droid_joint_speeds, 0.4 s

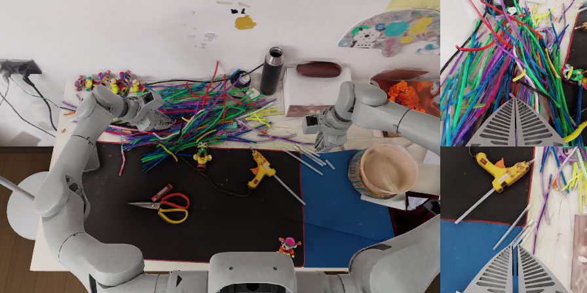R joints 55 -61 -124 -109 24 -37 57, 473 -267 100, 0 7 -100, 100 5 0, 6. L joints 5 51 52 -70 -16 23 -62, 602 235 30, 21 -49 -84, -92 -39 0, 0. Camera -15 40 1256, 39 1 -92, 0 -100 -1

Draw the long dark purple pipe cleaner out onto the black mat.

[-0.32, 0.44, 0.11, 0.74, 0.07, 0.04, -0.04, 0.85, 0.00, 0.00, 0.00, 0.00, 0.00, -0.01, 0.00, 1.00]
